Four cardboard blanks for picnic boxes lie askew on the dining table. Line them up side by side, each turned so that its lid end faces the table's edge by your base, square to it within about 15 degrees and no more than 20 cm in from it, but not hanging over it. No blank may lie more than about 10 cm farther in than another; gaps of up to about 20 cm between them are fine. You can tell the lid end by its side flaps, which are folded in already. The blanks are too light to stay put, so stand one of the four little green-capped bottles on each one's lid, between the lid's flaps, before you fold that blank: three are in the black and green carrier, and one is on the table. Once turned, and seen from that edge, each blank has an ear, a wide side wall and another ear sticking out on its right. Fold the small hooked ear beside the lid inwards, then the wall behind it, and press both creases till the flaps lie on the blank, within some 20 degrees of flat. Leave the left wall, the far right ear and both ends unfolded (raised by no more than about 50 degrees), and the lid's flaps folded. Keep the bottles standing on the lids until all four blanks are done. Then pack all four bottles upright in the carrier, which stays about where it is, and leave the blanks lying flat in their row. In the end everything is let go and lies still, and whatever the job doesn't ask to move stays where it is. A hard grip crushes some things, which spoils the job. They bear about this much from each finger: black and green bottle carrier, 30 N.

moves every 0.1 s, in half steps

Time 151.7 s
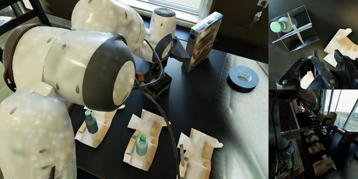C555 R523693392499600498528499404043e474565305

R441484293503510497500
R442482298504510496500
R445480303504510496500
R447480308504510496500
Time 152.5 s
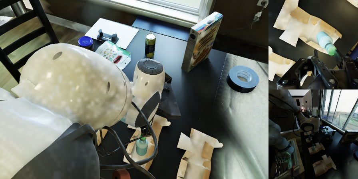C555 R507694336497600497516497401043e466550264

R496476456509504492500
R510476493509502492500
R520480509506500492500
R524486510503500492500
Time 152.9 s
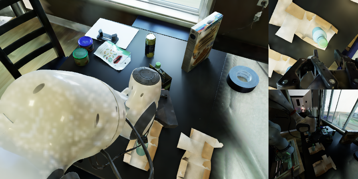C555 R505692332496600499515500401043e464549256

R524488510503500492500
R524488510503498492500
R524488510503498492500
R521488507501498493500
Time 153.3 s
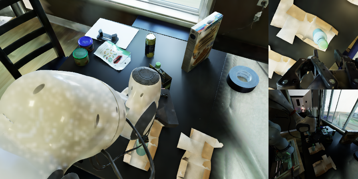C555 R506692332498600500515500401043e464549256

R517490506
R511492506
R506496506
hold
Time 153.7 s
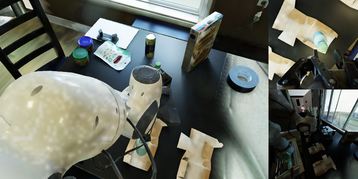C555 R508691333500600501515501401043e464549255

hold
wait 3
R506530503
R513558507501500499500
R514574509
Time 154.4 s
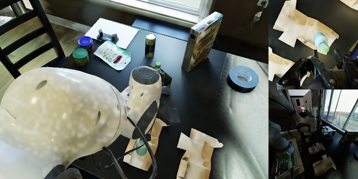C555 R509693334501600501515501401043e465549258

R510584504
R503572500
R500554500
R499532504
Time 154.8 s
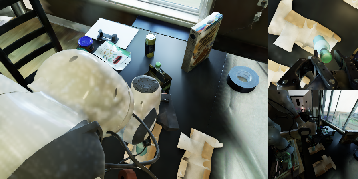C555 R510702333502600500514500401043e468550269

R499516507
R499506507503498503460
R499502507503498503460
R496504504501496504460
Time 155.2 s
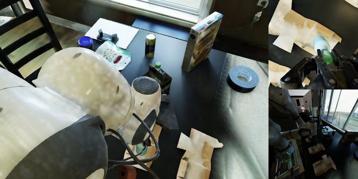C555 R510703334502600500514500401027e468550270

R494504500500496503471
R494482500500496503474
R494460500500498503474
R496438501500498503474
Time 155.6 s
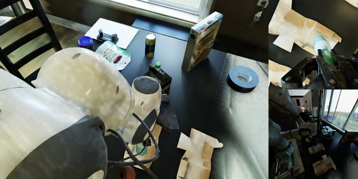C555 R510703334501600500514500401026e468550270

R496416504
R504392527501496501490
R513374547
R527370583500494500490
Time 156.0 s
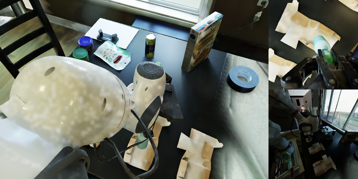C555 R511689338500600501516501401026e465549261

R535374612500492500490
R538382629499490501490e515502538
R536392639497490503490
R539400644496488504490
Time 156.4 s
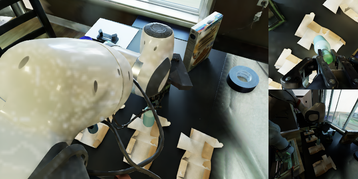C555 R517670355502600502519502402026e466549261

R544406646496488504490
R548410647494486506490
R552412649494486506490
R552430654494486506490
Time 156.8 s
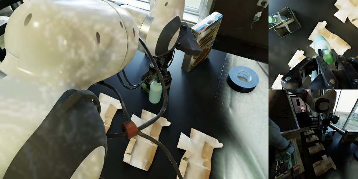C555 R523657373502600502523502403026e467550272

R553444659494486503490
R555472666494484503490
R555492671494484503490
R551512664496484504490
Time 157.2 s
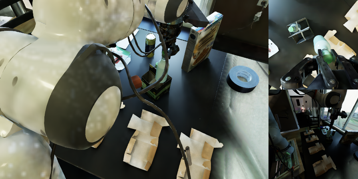C555 R531650396502600502529501404026e471558293

R551524656496484504490
R546542629496486504490
R538552606496488504490
R527544575497490506490
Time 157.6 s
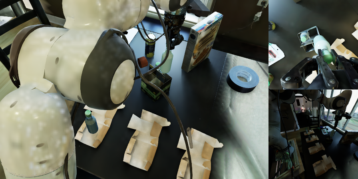C555 R537656413503600500533499406026e475569310

R515530552499492507490
R506510534500494506490
R499494521501494507490
R494488514501494507490
